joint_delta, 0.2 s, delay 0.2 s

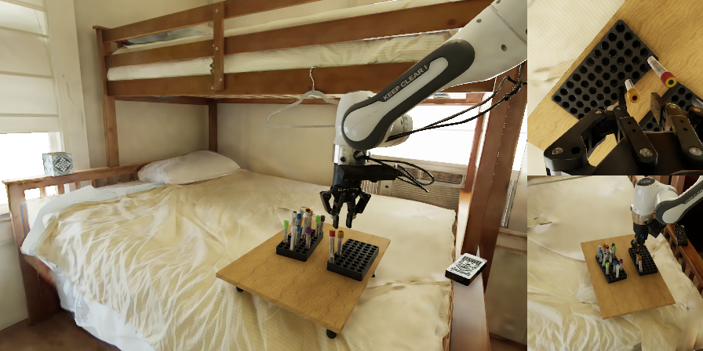R joints -23 8 16 -122 -3 131 30, 560 -73 325, 1 1 -100, 58 81 1, 34. Camera 194 599 617, 69 -69 -22, -70 -71 3

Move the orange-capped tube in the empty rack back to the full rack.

R505528496490483533512499
